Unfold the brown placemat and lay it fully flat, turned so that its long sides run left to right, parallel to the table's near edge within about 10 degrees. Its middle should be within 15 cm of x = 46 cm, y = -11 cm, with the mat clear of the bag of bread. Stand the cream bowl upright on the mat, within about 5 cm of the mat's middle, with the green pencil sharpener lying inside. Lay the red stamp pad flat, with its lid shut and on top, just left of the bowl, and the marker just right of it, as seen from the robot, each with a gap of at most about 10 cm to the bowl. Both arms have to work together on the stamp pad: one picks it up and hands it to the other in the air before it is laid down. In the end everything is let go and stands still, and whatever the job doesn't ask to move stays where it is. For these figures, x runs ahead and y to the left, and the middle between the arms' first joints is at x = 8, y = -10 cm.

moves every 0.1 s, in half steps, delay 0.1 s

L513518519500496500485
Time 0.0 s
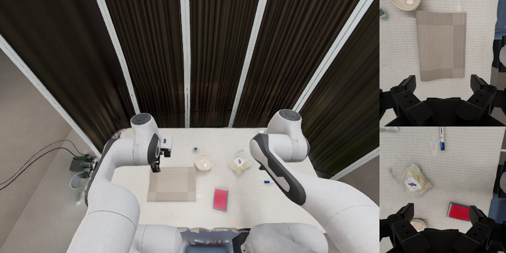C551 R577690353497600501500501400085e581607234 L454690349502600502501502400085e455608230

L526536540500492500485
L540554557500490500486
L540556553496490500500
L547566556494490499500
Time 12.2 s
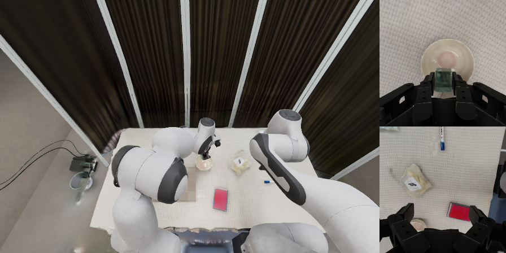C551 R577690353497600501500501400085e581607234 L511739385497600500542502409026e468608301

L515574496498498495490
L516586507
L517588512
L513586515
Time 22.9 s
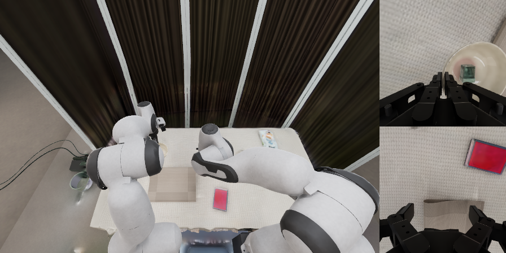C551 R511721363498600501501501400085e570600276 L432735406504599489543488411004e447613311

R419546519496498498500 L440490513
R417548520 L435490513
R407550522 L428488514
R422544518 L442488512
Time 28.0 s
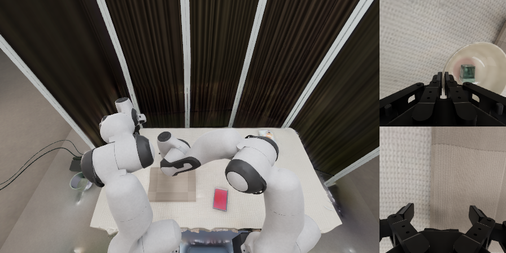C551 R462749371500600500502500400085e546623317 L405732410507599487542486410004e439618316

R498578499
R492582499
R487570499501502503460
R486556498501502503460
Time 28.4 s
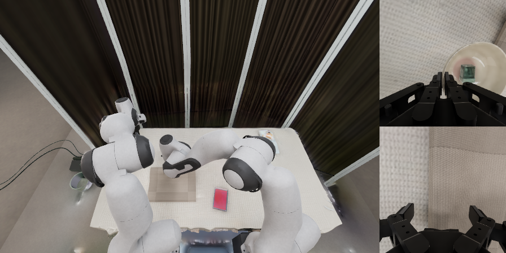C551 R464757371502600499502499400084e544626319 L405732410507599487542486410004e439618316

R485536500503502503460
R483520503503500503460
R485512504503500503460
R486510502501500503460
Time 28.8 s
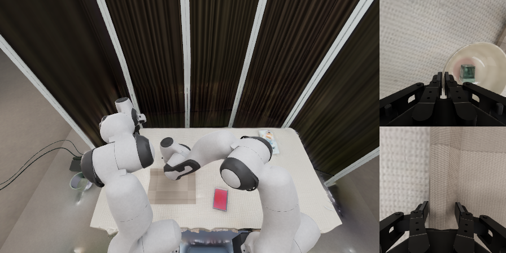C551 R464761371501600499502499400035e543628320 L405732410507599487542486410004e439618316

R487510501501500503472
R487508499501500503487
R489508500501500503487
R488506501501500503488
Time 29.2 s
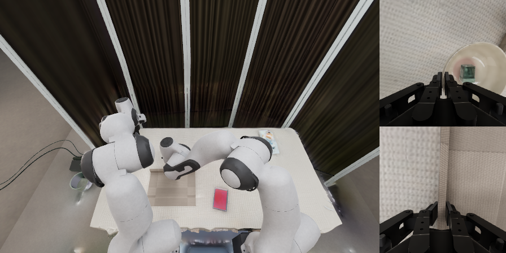C551 R464760371501600499502499400012e543628320 L405732410507599487542486410004e439618316

R488502501
R488498501
R487494510501494503490
R487488518501488503490
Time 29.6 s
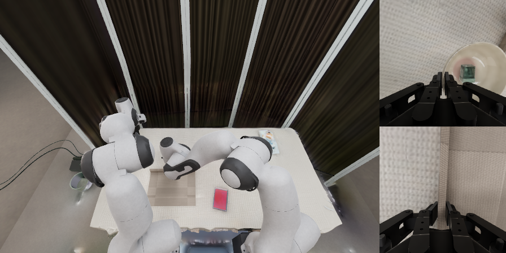C551 R464760371501600499502499400012e543628320 L405732410507599487542486410004e439618316

R485488539501472503490
R484490561499458502490
R487498573499448502490
R486508581497444503490
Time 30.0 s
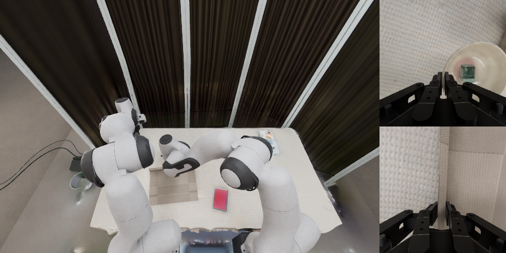C551 R463757376501600501515501401012e543629321 L405732410507599487542485410004e439618316

R486518577497444503490
R486524570495442502490
R488526562495442502490
R491524555495442502490
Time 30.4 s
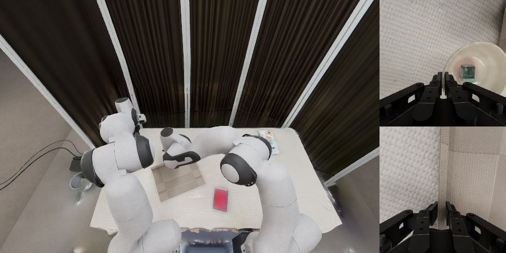C551 R464756387502600501542501409012e545632325 L405732410507599487542486410004e439618316

R493520550497442503490
R498518545496442505490
R503516538496442505490
R507516534497442503490
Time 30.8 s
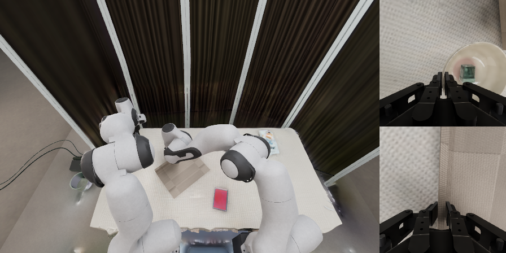C551 R465757394502600501566500425012e546636330 L405732410507599487542486410004e439618316

R512516527497440503490
R514516522497440503490
R519516517497440503490
R523516512497442503490
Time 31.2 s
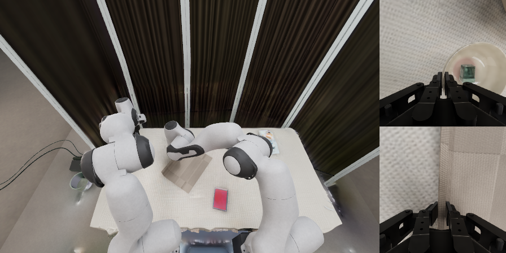C551 R468757398502600502585499448012e549638332 L405732410507599487542486410004e439618316

R529516504495442502490
R533516495495440502490
R539516487497442503490
R542514479496444505490
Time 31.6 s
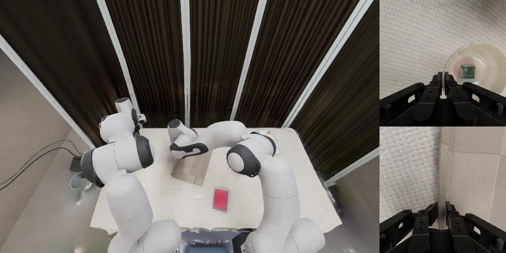C551 R473757400502600501597498474012e553637334 L405732410507599487542486410004e439618316

R550510472496450505490
R557504464498458505490
R566500455500466504490
R571500448500472504490
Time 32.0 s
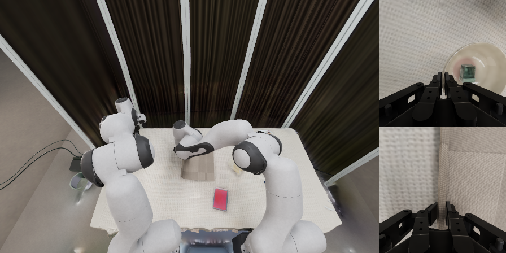C551 R480759399502600500600498497012e558636334 L405732410507599487542486410004e439618316

R556498453499482502490
R552498453499488502490
R541498457499492502490
R536500459500494504490
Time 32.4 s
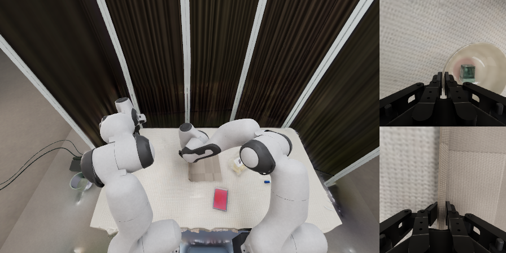C551 R488759394502600500600498505012e563631332 L405732410507599487542486410004e439618316

R531500465500496504490
R527502468
R524502471
R520502474
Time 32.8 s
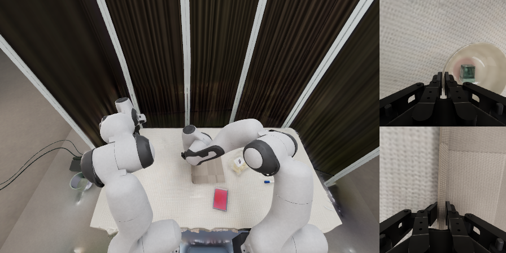C551 R493759391502600500600498506012e565627330 L405732410507599487542486410004e439618316

R519502476
R519502476
R519502476
R516502479
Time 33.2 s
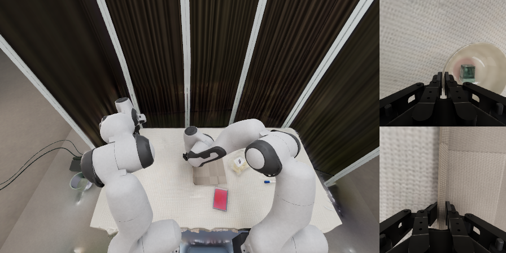C551 R495759389502600500600498506011e567626329 L405732410507599487542486410004e439618316

R510500483
R507500485
R503500488
R501502487
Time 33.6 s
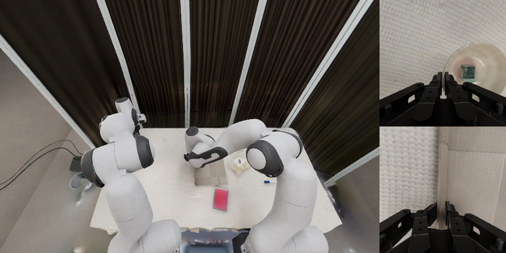C551 R497759388502600500600498506011e567625328 L405732410507599487542486410004e439618316

R500502489
R500500489
R501500492
R500500496
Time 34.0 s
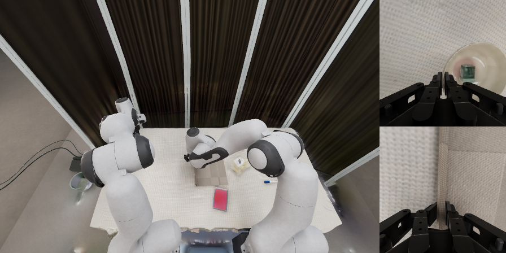C551 R497759387500600500600500507011e568625328 L405732410507599487542486410004e439618316

hold
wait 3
R509500500
R521500496
R528500495
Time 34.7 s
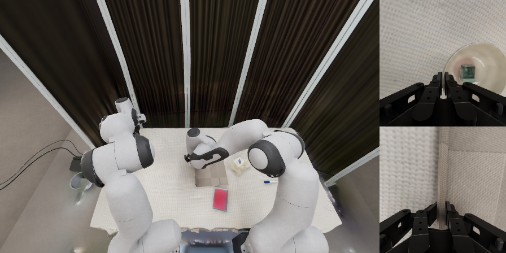C551 R497759386500600500600500508011e568624328 L405732410507599487542486410004e439618316

R536500494
R528498495500502500540
R519498496500502500540
R510496498500500500540
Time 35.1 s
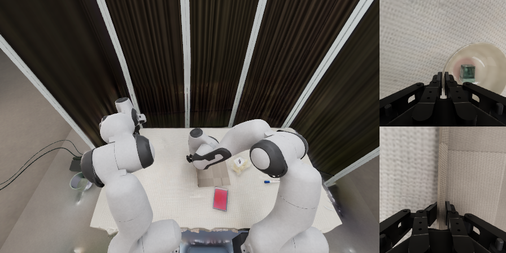C551 R501760386500600500600500508017e570623327 L405732410507599487542486410004e439618316

R504494500500500500540
R501492503500500500540
R500490504500500500537
R500488504500500500525
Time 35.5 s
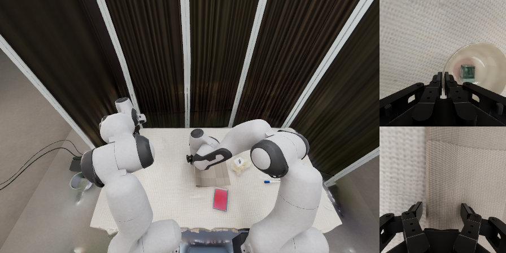C551 R502760385500600500600500508066e570623327 L405732410507599487542486410004e439618316

R501488503500502500513
R509466504500500500500
R518442504
R541442507499484497500
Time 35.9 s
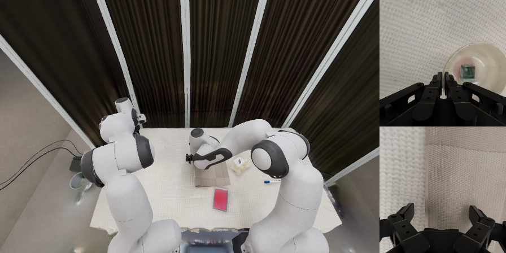C551 R502758386500600500600500508085e571622326 L405732410507599487542486410004e439618316

R565452511498468495500
R581470514499456493500
R588486515499452493500
R588496515496450494500
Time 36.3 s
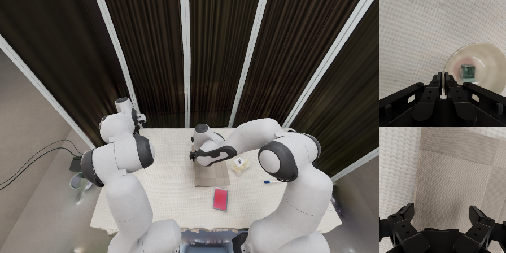C551 R510751388501600501597498525085e575618321 L405732410507599487542486410004e439618316

R585498516497450492500
R582500517499448493500
R581502519501448492500
R581506521501446492500
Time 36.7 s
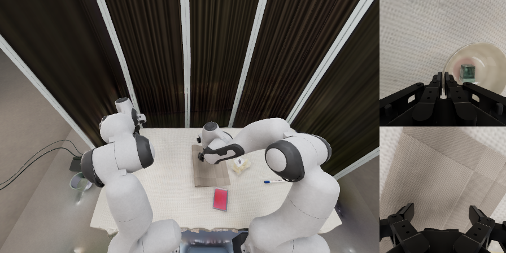C551 R523752390503600500587497549085e580617320 L405732410507599487542486410004e439618316

R581510521501446492500
R578514522503446493500
R577516523502446495500
R576520525502446495500
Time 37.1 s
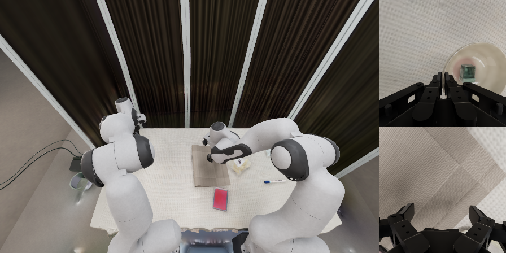C551 R535754393507600501570495571085e585616320 L405732410507599487542486410004e439618316

R576522525502446495500
R574524526502448495500
R565526527502452496500
R547524523501462498500
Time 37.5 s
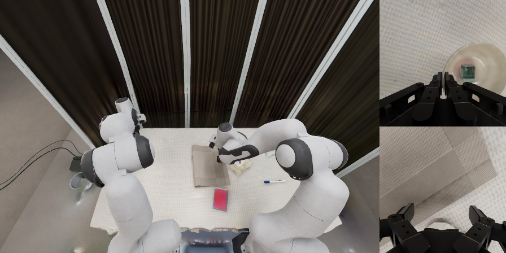C551 R547756395510599504548492587085e589616319 L405732410507599487542486410004e439618316

R529532519500474500500
R514538517502484501500
R506542516501490503500
R498544514501494503500
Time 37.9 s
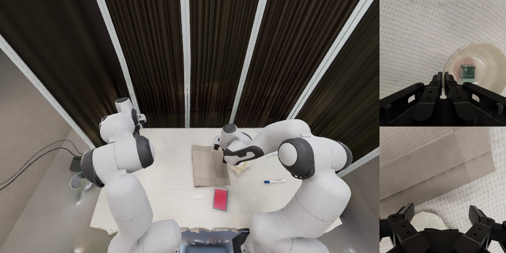C551 R554758396511599506536491593085e592617320 L405732410507599487542486410004e439618316

R496542514
R493540515
R490532517
R489532519
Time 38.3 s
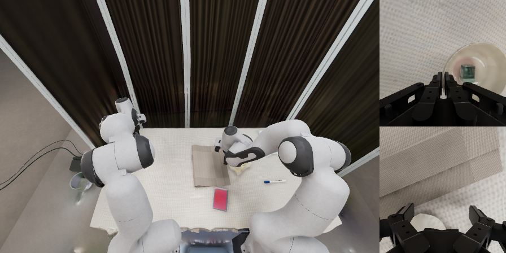C551 R555762395510599505534492594085e593619322 L405732410507599487542486410004e439618316

R489532519
R490532522
R490528522
R489524524
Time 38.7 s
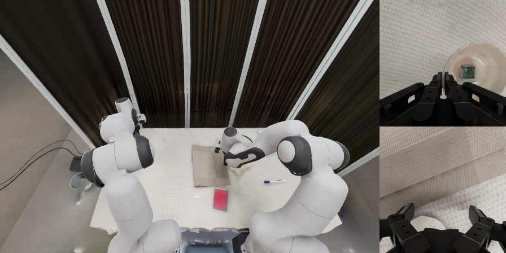C551 R555763395510599505533492594085e593620323 L405732410507599487542486410004e439618316

R489520524
R490518526
R490518526
R490518522
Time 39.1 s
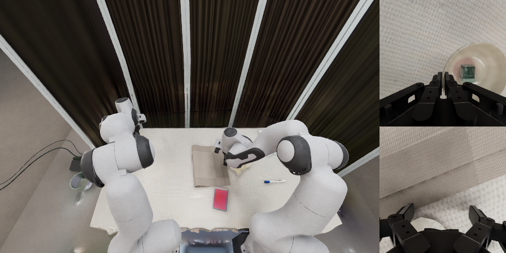C551 R554764396510599506533491594085e593621323 L405732410507599487542486410004e439618316

R493516515
R497510507
R499506502
hold
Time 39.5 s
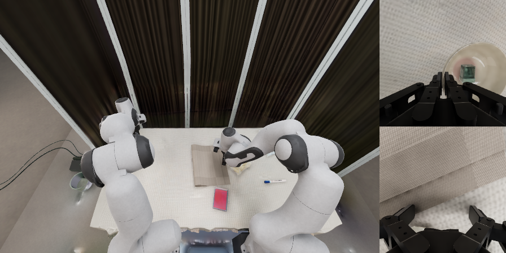C551 R553766398509599506534491594085e593623326 L405732410507599487542486410004e439618316

hold
R503496499
R503496499
R503496499
R503496499
R503496499
R503496499
R503496497
R503496497
R503496497
R503496497
R503496497
R503496497
R503496497
R503496497
R501494498
R501492498
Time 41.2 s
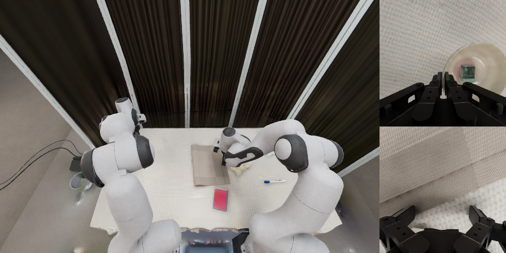C551 R553767398509599506534491594085e593623326 L405732410506599487542486410004e439618316

R499490497
R497488497
R488490497
R478494495
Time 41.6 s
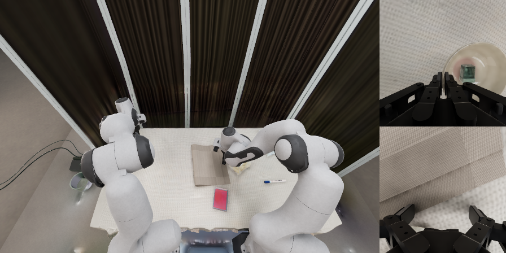C551 R553765399510599507534490594085e592623326 L405732410506599487542486410004e439618316

R466498493
R455502493
R446502493
R439502495
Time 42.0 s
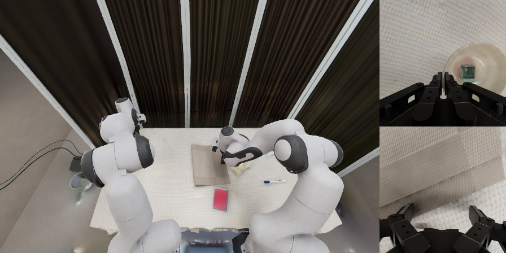C551 R550765399510599507533490594085e591622326 L405732410506599487542486410004e439618316

R436502496
R435502498
R435504498
R439506499494502504500
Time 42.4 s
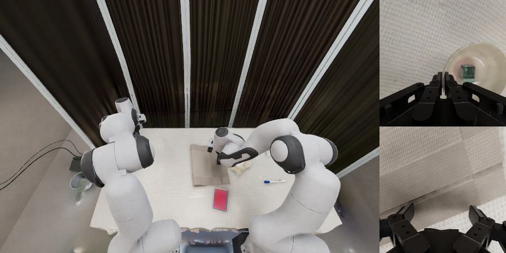C551 R543764397511599508533489594085e588622326 L405732410506599487542486410004e439618316

R445508500494502504500
R458510501494502504500
R462514501493504506500
R463514499493504506500
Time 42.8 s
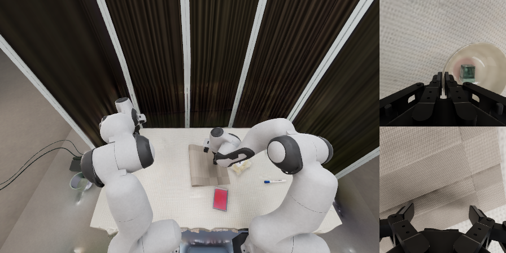C551 R538763397512599509532488594085e585622326 L405732410506599487542486410004e439618316

R461516498493504506500
R459516499493504506500
R457514498493504506500
R459514499493504506500
